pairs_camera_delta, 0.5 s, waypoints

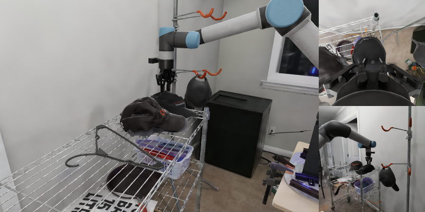R 33 -89 1129, -1 94 34, 63 -26 73, 40. Camera 406, 0 -94 -34

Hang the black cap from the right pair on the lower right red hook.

position x=+2 y=+8 z=+1 rotation rx=-0.1 ry=+0.1 rz=-0.3 grip=-4
